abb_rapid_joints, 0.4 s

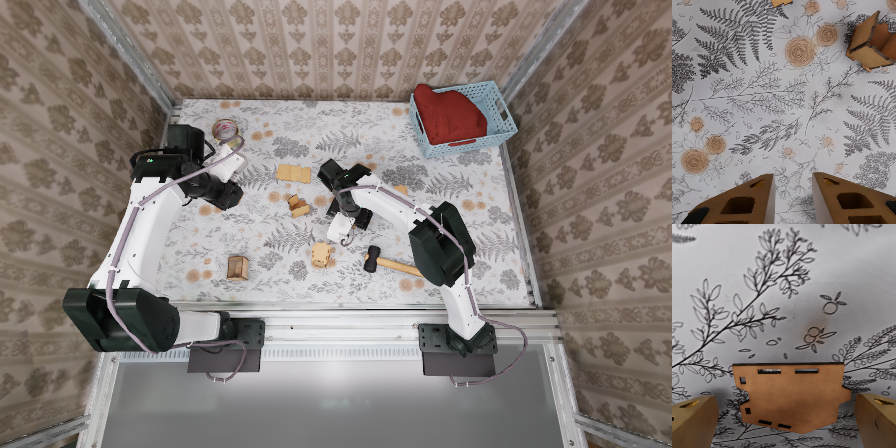R joints 42 130 102 -61 2 -115, 330 -19 22, 1 -2 -100, 39 92 -1, 67. L joints 0 89 78 -62 10 29, 334 282 177, 28 -17 -94, -50 -87 1, 19. Camera 23 21 850, 33 0 -94, 2 -100 1
T_ROB_R: MoveAbsJ [42.0,130.5,101.6,-60.7,1.6,-115.4], vmax, fine, tool0;
T_ROB_R: g_MoveTo 67.1;
T_ROB_L: MoveAbsJ [0.0,88.5,77.8,-62.4,10.2,29.4], vmax, fine, tool0;
T_ROB_L: g_MoveTo 18.8;

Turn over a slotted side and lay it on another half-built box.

T_ROB_R: MoveAbsJ [44.3,134.7,109.5,-69.3,3.1,-113.8], vmax, fine, tool0;
T_ROB_R: g_MoveTo 67.3;
T_ROB_L: g_MoveTo 19.4;
